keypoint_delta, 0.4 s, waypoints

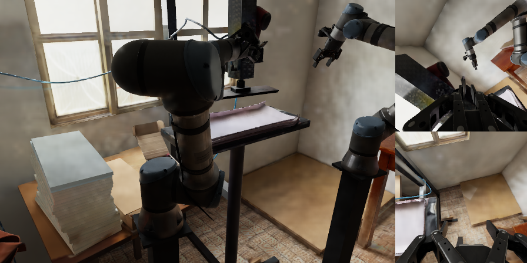R 642 263 1528, -18 90 40, 92 1 39, 88. L 227 119 1158, 65 0 76, 50 75 -43, 25. Camera 824, 0 38 92, 100 0 0

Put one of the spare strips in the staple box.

L530497537498496503502503499
